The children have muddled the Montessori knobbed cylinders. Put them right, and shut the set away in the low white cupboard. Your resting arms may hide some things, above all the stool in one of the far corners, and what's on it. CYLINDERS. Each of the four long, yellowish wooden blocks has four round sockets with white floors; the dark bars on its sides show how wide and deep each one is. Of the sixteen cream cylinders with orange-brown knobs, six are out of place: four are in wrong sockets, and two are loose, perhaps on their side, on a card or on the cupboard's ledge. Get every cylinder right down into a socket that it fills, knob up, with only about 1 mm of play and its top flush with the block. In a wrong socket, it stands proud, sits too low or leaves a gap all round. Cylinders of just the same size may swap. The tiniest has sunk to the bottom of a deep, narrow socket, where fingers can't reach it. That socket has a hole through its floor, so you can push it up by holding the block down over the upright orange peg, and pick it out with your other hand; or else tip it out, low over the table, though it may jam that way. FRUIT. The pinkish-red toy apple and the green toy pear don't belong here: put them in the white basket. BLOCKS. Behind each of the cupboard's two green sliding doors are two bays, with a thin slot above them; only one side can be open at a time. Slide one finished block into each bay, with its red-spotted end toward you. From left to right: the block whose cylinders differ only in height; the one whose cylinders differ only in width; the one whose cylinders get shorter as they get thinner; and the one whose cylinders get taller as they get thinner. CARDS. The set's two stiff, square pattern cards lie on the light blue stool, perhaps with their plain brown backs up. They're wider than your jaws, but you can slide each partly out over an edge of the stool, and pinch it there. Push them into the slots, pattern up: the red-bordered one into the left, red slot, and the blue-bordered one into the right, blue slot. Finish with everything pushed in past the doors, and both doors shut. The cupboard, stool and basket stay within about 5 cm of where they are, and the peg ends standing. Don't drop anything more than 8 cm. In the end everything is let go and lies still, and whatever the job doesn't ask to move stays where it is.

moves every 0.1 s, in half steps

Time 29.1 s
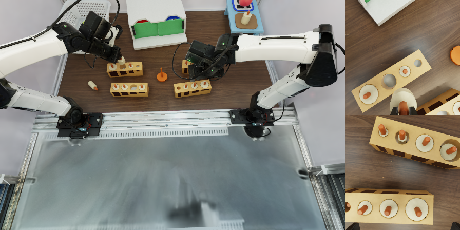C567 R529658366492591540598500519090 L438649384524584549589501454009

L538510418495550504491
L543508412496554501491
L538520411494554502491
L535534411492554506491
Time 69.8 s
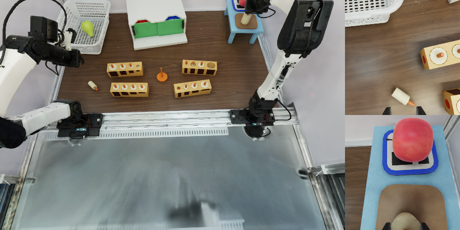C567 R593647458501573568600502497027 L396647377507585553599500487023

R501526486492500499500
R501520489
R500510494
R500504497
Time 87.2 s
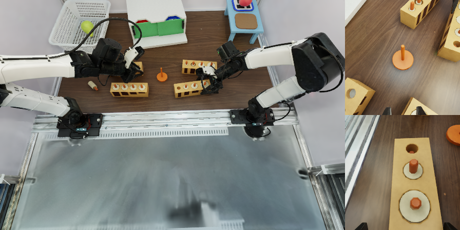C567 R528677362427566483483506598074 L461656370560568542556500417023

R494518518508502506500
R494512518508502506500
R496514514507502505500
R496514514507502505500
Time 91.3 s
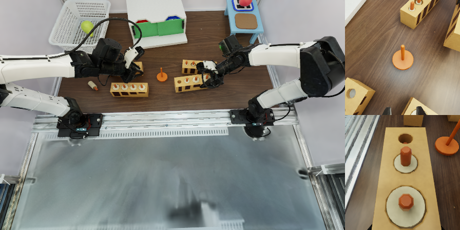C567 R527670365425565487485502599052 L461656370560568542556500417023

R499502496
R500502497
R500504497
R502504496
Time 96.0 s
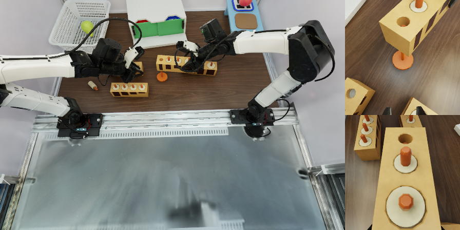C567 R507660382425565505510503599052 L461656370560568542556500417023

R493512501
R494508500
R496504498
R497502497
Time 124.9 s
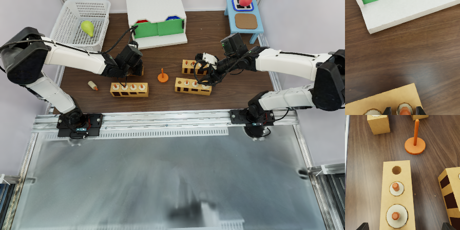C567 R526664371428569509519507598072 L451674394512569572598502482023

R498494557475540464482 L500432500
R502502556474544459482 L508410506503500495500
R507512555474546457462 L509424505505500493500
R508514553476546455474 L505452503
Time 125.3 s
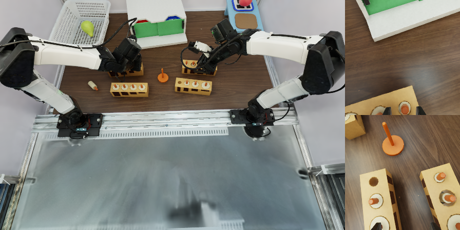C567 R523661380442580512537513592038 L451665394512568572598502482023

R509518555480548454482 L502476499
R511520553483546454500 L501480502
R514518535488536463500 L505478503
R517518530491532468500 L507476505503500495500
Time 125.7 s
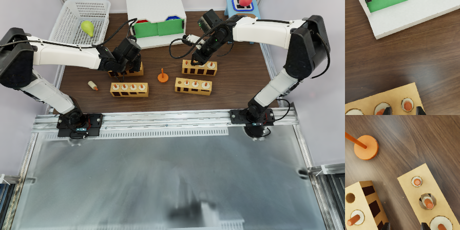C567 R522663388459590514554512583029 L450666393511570571598504482023

R521516525494530471500 L509474505505500493500
R515514527495526473500 L508476506505500493500
R511512525497524474500 L507484505
R511510517498518478500 L503494503
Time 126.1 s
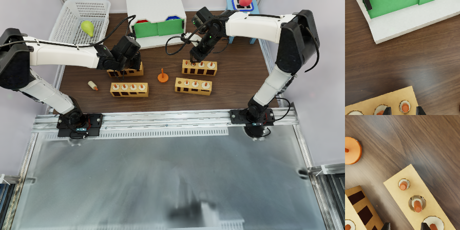C567 R522664392469594515564509577029 L451663394512568572598502482023

R513510513499516480500
R513508513500516482500
R510508515500516482500
R508510516500516482500
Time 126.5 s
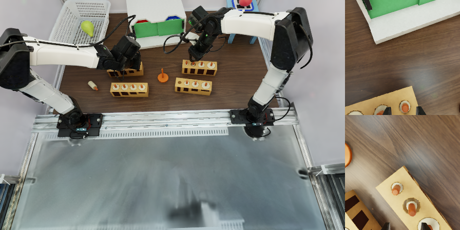C567 R522665395475596515568506573029 L451663394512568572598501482023

R510508512500514484500
R514506507501510486500
R514504501502506490500
R513502500502504490500
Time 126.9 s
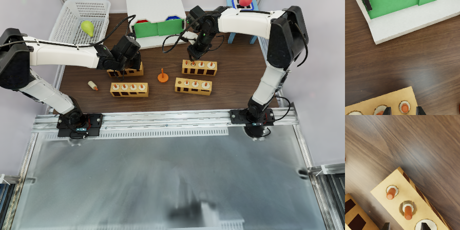C567 R522665396479596516571504571029 L451663394513568572598501482023

R510502499502504493500
R510502499502504493500
R508502501502504493500
R506502500
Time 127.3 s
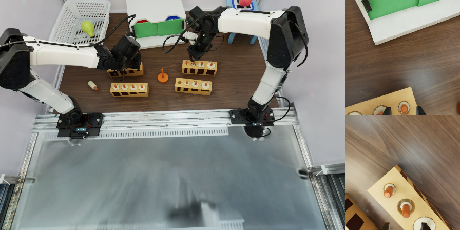C567 R523665396481597516572502570029 L452662394513568573598501482023

hold
hold
hold
hold
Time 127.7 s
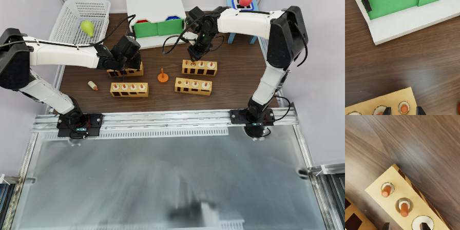C567 R523666396483597517572501569029 L452662394513568573598501482023

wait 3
R498512501
R498524501
R498532501
R500532500
R503536497
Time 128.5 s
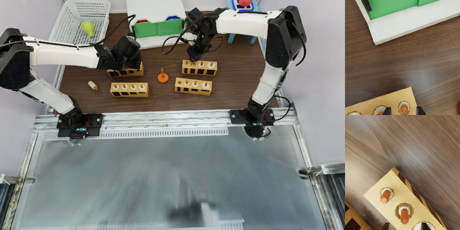C567 R522667397482597518572501569029 L452662394513568573598501482023

R505536496
R505536496
R506536495
R505536493
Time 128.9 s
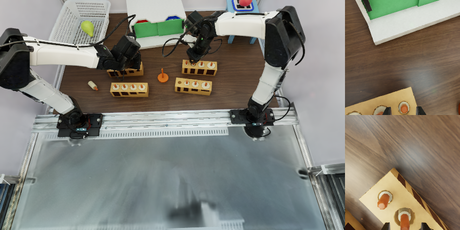C567 R522670397482597518572501569029 L452662394513568572598501482023

R505534493
R505528493
R505522493
R505518493
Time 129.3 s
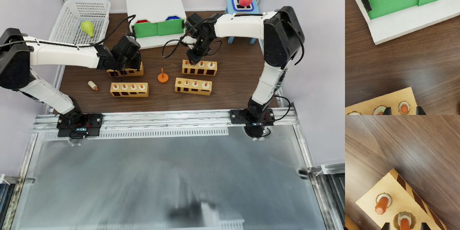C567 R522672397482597518572501569029 L452663394513568572598501482023

R505518493
R506518492
R505516493
R503508497
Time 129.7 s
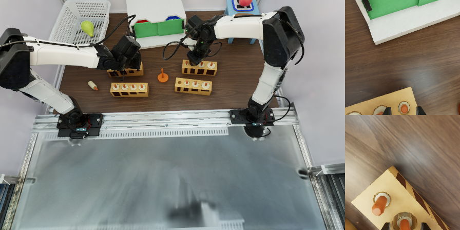C567 R523674396483597517572501569029 L452663394513568572598501482023

R500502500
hold
hold
R502500499498500501471
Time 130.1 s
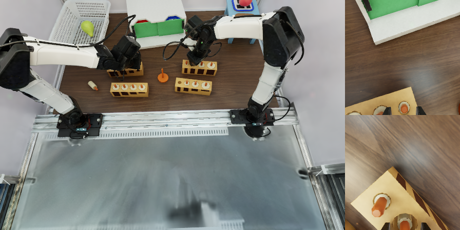C567 R523674396483597517572501569023 L452663394513568572598501482023

R502500499498500501471
R502500499498500501484
R502500499500500500491
R502500499500500500491
R502500499500500500491
R502486499
R502470499
R502456499
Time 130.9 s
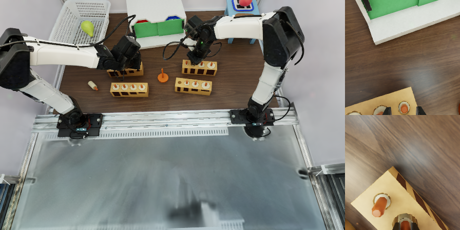C567 R523674396483597517572501569009 L452663394513568572598501482023

R502440499
R497426503
R495418504
R495412504504498505492
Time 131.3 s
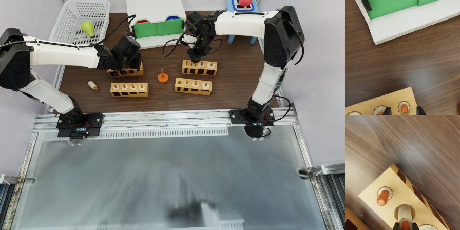C567 R523669396484598515572501569009 L452663394513568572598501482023

R498410501504500505492
R498424501504498505492
R500440500504498505492
R500456500
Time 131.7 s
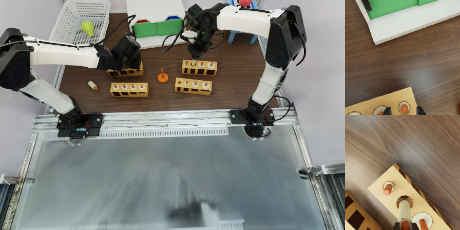C567 R523664396484598515572501569009 L452663394513568572598501482023

R497462500
R495462504507498505492
R494462505507498505492
R494464505507498505492
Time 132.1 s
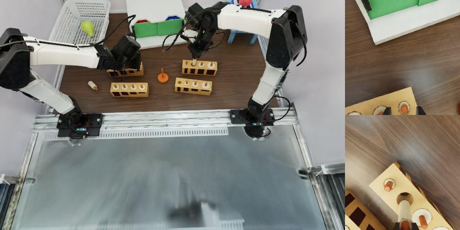C567 R523661395484597516572501569009 L452663394513568572598501482023

R495472504505500503492
R498488501
hold
R503506500
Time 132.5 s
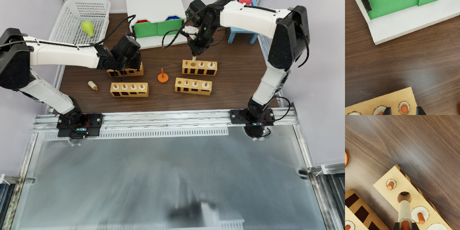C567 R523658396482597517572501569009 L452663394513568572598501482023

R501506502
R500506503
R498506501
R498506501
R498506501
R498506501
R498506501
R500506503
R500506503
R501506502
R498504501
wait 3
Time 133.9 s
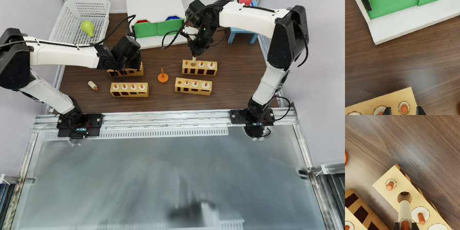C567 R523659396483597517572501569009 L452663394513568572598501482023

hold
R488474486501494502492
R480448470501488502491
R465436449501480502491
R459434430500476500492
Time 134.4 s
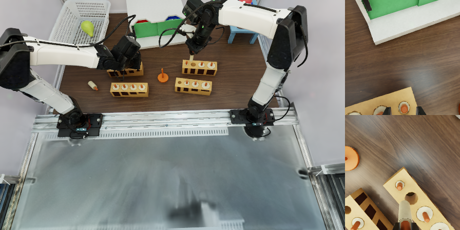C567 R518654393480597517568501573009 L452663394513568572598501482023

R467446420497476497492
R472464417497474497492
R471476415499474498492
R470486418499474498492
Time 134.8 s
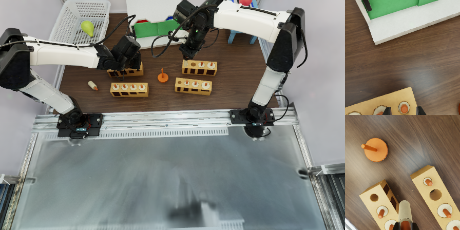C567 R511650382479597513558501582009 L452663394513568572598501482023

R474500425500476500492
R483512439500482500492
R491520452500486500492
R493522461500488500492
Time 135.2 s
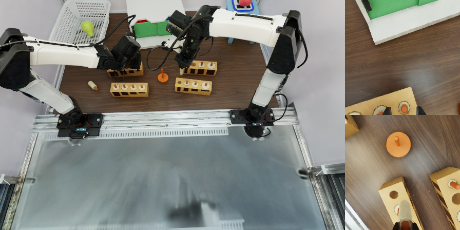C567 R506653373479597510549501587009 L452663394513568572598501482023

R494514471500490503492
R496512480501494504492
R500514484
R503516485
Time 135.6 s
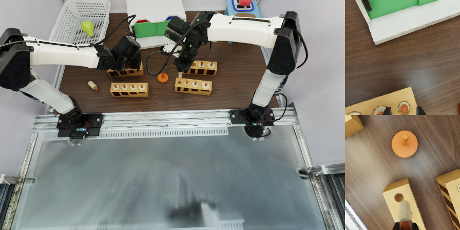C567 R505656371479597510547501588009 L452663394513568572598501482023

R501514486500496503492
R501514486
R501514486
R504510486
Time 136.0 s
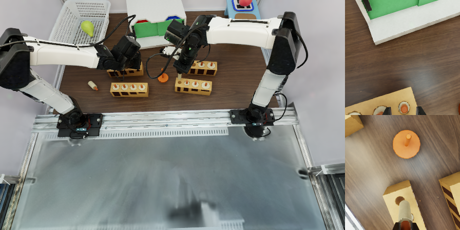C567 R505659371478597510546501589009 L452663394513568572598501482023

R505506488
R505500488
R508500488
R508500488
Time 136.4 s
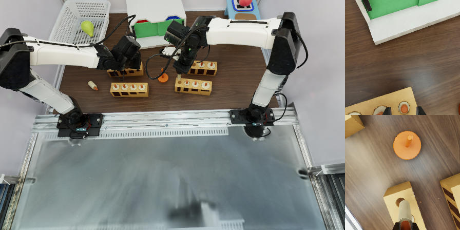C567 R504659371478597510546501589009 L452663394513568572598501482023

R508500488
R508498488
R504494492
R502492496
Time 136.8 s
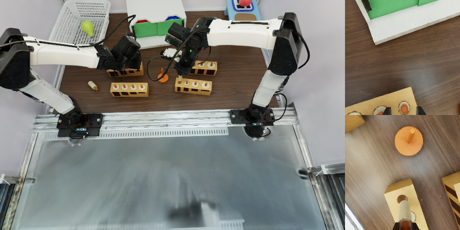C567 R505659370478597510545501589009 L452663394513568572598501482023

R502494499
R500500500
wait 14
R499508498
R497514497
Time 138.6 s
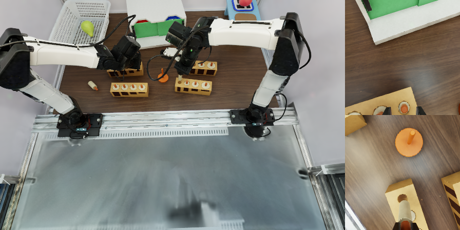C567 R505659370477597510545501589009 L452663394513568572598501482023

R497518497
R495520497
R493520498
R492520499
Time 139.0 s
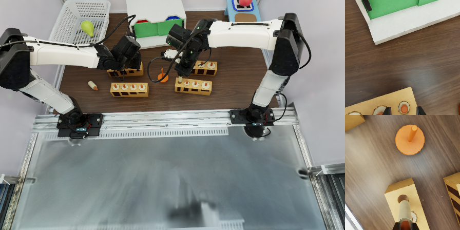C567 R506661369478597510545501589009 L452663394513568572598501482023

R493516501
R493512501
R494508500
R494506500
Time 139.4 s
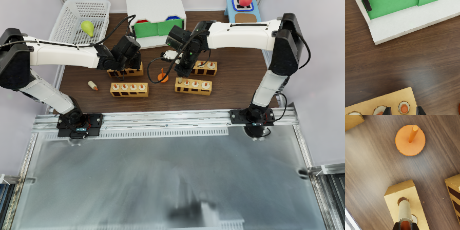C567 R505662369477597510545501589009 L452663394513568572598501482023

R497506500
R497506500
R497506500
R497504500
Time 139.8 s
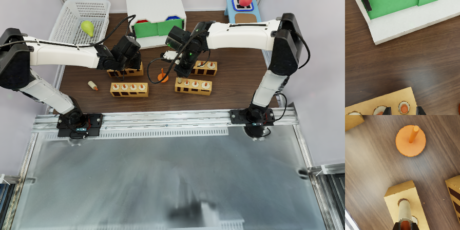C567 R505663369477597510545501589009 L452663394513568572598501482023

hold
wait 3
R500500500
R500502500
R500504500
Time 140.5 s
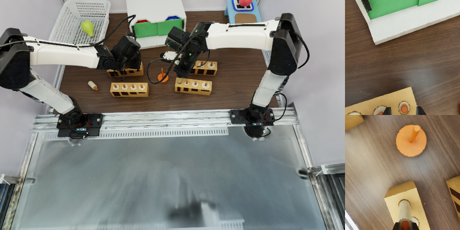C567 R505663369477597510545501589009 L452663394513568572598501482023

R500506500
R500510500
R500512500
R500516500
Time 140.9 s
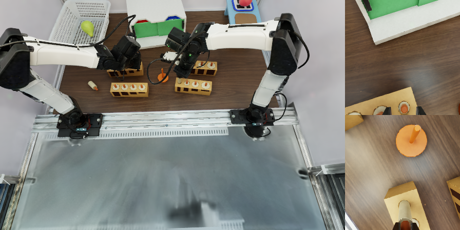C567 R505664369477597510545501589009 L452663394513568572598501482023

R502520499
R500520500
R497518500
R497518500
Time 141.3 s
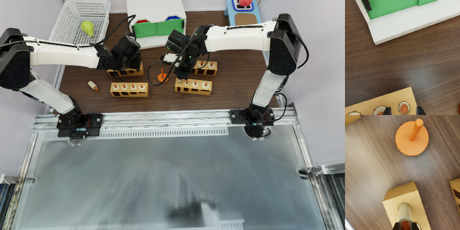C567 R505667369478597510545501589009 L452663394513568572598501482023

R498516501
R498518501
R498518501
R498516501
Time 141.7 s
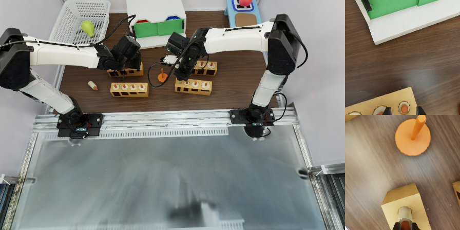C567 R505669369478597510545501589009 L452663394513568572598501482023

R500518500
R498518501
R498516501
R498518501
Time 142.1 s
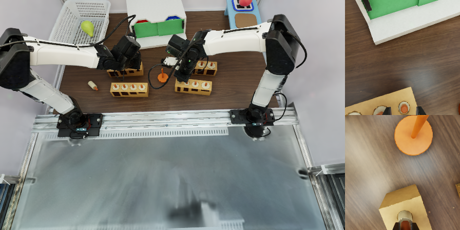C567 R505671369478597510545501589009 L452663394513568572598501482023

R498518501
R500518500
R500512500
R498506501
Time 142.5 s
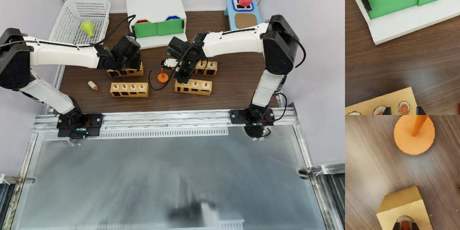C567 R505674369478597510545501589009 L452663394513568572598501482023

hold
hold
hold
R500502500500498500516 L492500496499506508500
R500500500500498500516 L484498490500512518500
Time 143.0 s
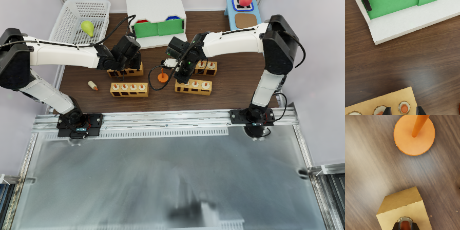C567 R505674369477597510545501589016 L451663394512568572598502481023

R500476500500498500514 L474496485497522531500
R502452499 L465494480497528539500
R502434499 L459488477496534542500
R498418501 L457484476496536542500
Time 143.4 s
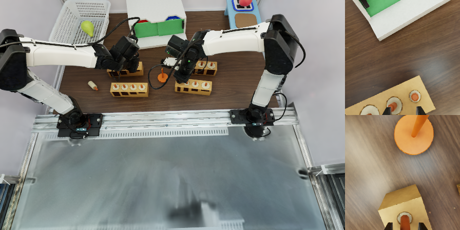C567 R505671369478597509545501589024 L448663392509571570593518469023

R498430501 L454486476495538544500
R504448499 L453494475492538546500
R509462498 L453498472490540547500
R506464498 L453502472489540546500
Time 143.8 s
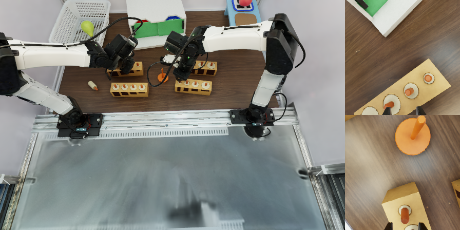C567 R505668369480598509545501589024 L442661389505574567581536454023

R501464502504500505500 L453500472488540544500
R497466503505500506500 L453500472488540544500
R497474503504500505500 L453500469488542544500
R498488501 L453502469486542543500
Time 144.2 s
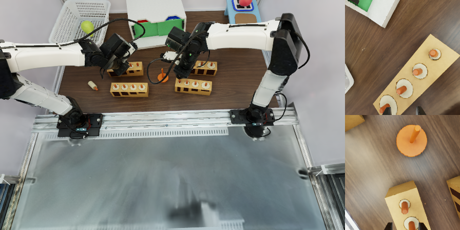C567 R505663369477597510545502589024 L436660386501577563563548440023

L453500469486542543500
R500506500 L450504469483542543500
R500506500 L450506466482544544500
R498506501 L450506466481544542500
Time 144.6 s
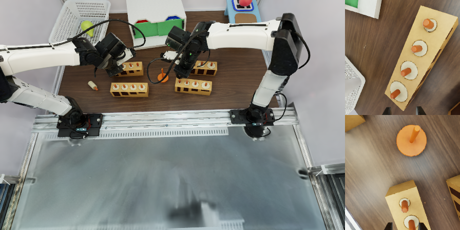C567 R505662369477597510545502589024 L431660383497581559541555427023

R498506501 L450506466479544541500
R498506501 L450506466481544539500
R498506501 L452508465478544539500
R498506501 L452510465478544539500
